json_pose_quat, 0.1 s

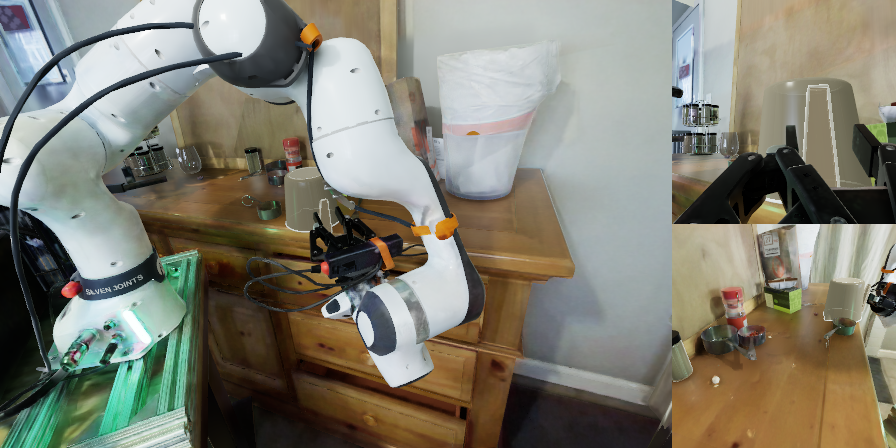R 385 19 54, -5 90 44, 100 6 -1, 45. Camera 223 -579 347, 26 85 -45, 94 -33 -10
{"arm": {"position": [0.385, 0.019, 0.054], "rotation": [0.620, -0.366, -0.382, -0.580], "gripper": 0.045}}

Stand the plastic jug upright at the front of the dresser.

{"arm": {"position": [0.382, 0.028, 0.055], "rotation": [0.609, -0.373, -0.388, -0.582], "gripper": 0.040}}
